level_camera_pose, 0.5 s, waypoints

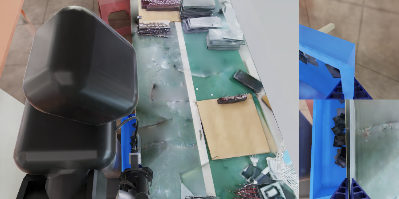R -50 885 100, -5 82 57, 100 0 8, 6. L -104 1015 370, 28 85 -44, -15 49 86, 11. Camera 948, 0 90 43, 100 0 0
R488721275495582557600500508006 L474754342528585456485549586011

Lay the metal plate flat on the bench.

R489721275495582557600500508000 L474754342528585456485549586000
